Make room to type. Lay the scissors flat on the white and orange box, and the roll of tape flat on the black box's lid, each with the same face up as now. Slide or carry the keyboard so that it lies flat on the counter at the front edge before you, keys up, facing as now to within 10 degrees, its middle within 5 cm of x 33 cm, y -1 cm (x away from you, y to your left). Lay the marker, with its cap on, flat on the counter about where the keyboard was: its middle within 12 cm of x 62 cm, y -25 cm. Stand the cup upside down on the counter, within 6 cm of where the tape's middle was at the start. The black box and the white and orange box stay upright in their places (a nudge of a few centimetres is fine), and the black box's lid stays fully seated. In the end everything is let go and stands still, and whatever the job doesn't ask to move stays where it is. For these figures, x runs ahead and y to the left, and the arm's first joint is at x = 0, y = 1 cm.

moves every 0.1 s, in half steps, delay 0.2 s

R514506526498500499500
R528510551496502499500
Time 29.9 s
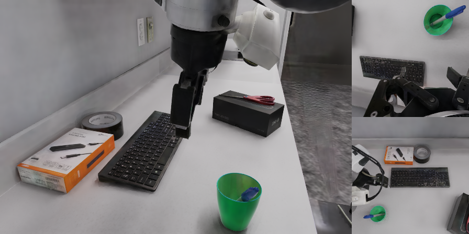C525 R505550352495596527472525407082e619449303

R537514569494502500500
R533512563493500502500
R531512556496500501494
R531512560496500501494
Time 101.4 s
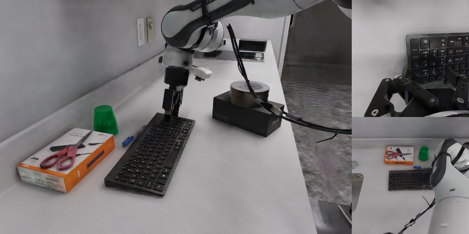C525 R495593436487596477475474407077e584495368

R483500430
R483500430
R483500430
R484502433
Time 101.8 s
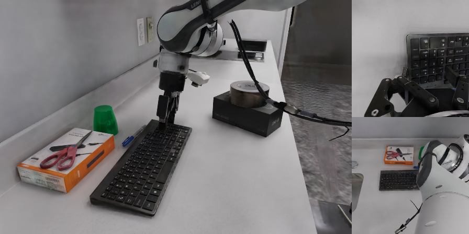C525 R492593422487596477475474407077e584487363

R484500433
R485500431
R483500430
R483500430
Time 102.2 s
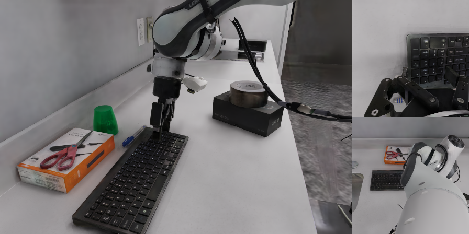C525 R488593409487596477475474407077e584481359

R484500439
R489500447
R492502457
R496502475
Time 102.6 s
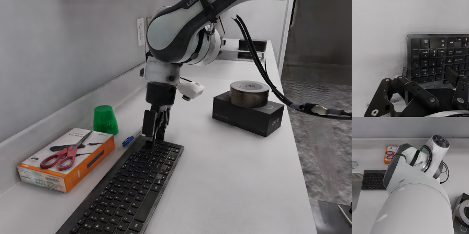C525 R485593397487596477475474407077e584477354

R496502477
R495502479
R492502474
R494500476
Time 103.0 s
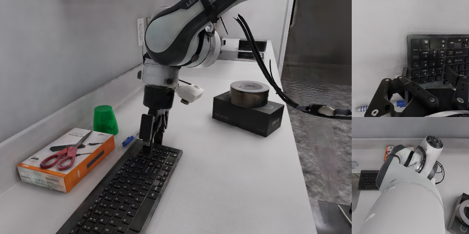C525 R484593393487596477475474407077e584475352

R496500482
R498500482
R497500480
R494502481
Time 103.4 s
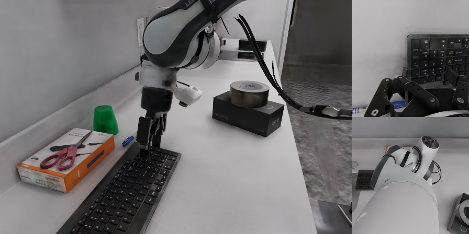C525 R483593390487596477475474407077e584474351

R496502488
R499500496
hold
hold
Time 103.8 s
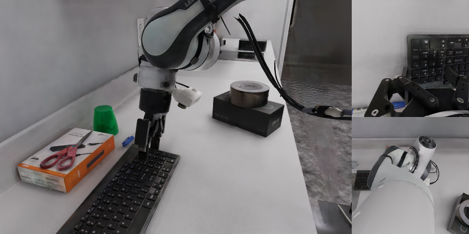C525 R483593388487596477475474407077e583474351

hold
hold
hold
hold
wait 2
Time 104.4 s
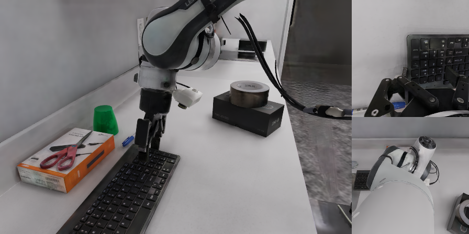C525 R483593387487596477475474407077e584473350

R494468500
R489434502
R471438485506500496500
R460472469512500491500
R448514456513500492500
R447516464513500494500
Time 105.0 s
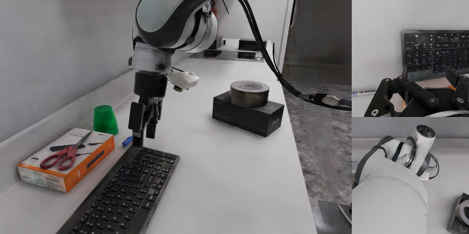C525 R478583383489597480474478406077e583471346

R454506475511500493500
R452506468511500493500
R450508463511500493500
R453510466511502493500
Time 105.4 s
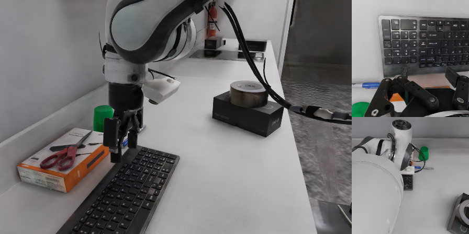C525 R468585374493599487474486405077e576473343

R457508472511502493500
R461506478510500495500
R468504482508500496500
R482502496
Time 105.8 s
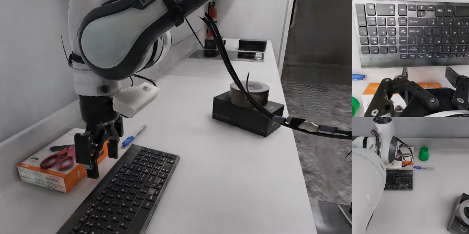C525 R459587366497600494473494404077e569477340

R485504499503502497505
R485504499505500498505
R482504491
R486502493505500498500
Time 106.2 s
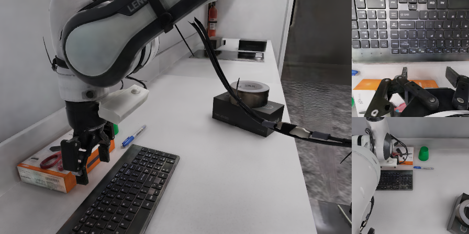C525 R456587363499600496473496404082e566479338

R491500501
R487502500
R486504497503502499500
R489504500
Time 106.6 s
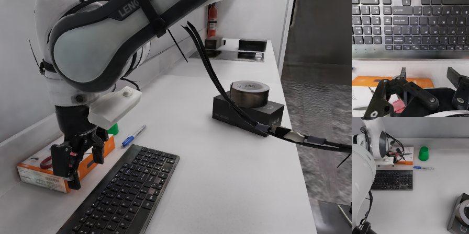C525 R453587361499600498473498404082e564480337

R493500502
R498498506
R499500508
R499500508
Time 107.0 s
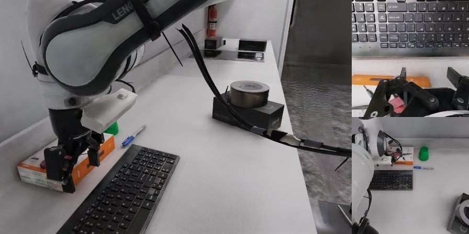C525 R452588360500600499472499404082e563481337

R500500506
R500500506
R499502504
hold
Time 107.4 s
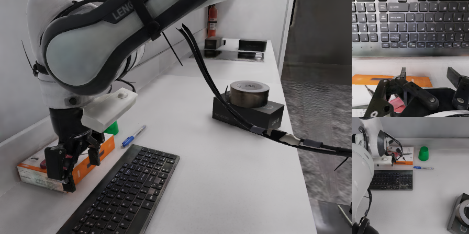C525 R452588360500600499472499404082e563481337

hold
hold
hold
R501522496
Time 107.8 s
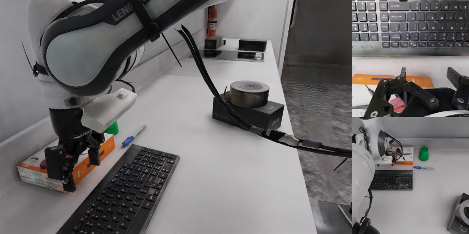C525 R452588361500600499472499404082e562482337

R501544492
R505552493
R510542497
R527514495
R543502488
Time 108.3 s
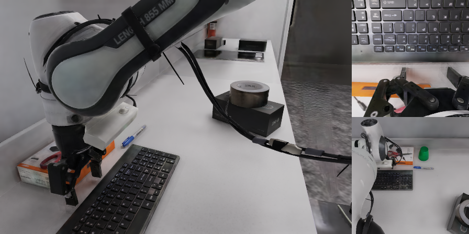C525 R453597359500600499472499404082e562482337

R561496479
R571498475
R573500473
R573500473
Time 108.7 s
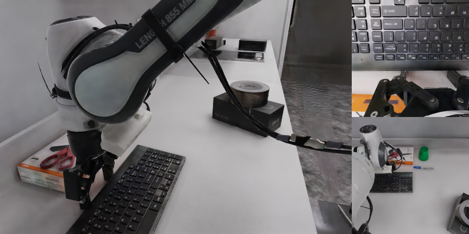C525 R463597356500600500472500404082e567476335

R572500473
R574502472
R573502473
R573500473
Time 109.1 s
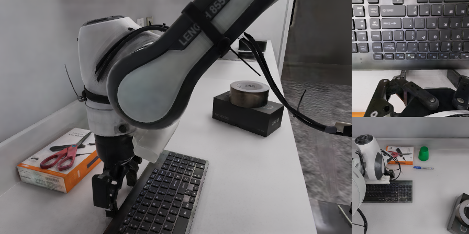C525 R475596352500600500472500404082e574468332

R573500473
R573502473
R573500473
R573500473
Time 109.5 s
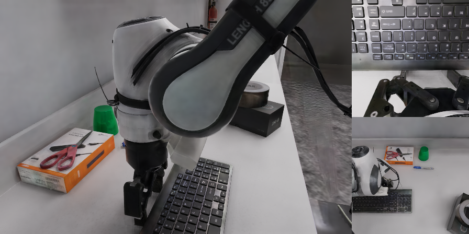C525 R490596346500600500472500404082e583461326

R573500473
R571500475
R568502476
R556500480
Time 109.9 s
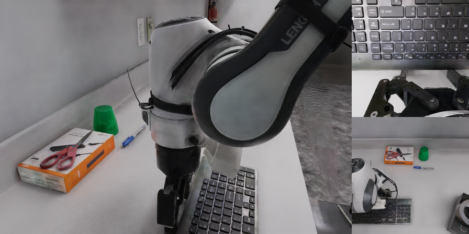C525 R504596341500600499472500404082e591456319

R547500483
R527500491
R525502494
R524502494
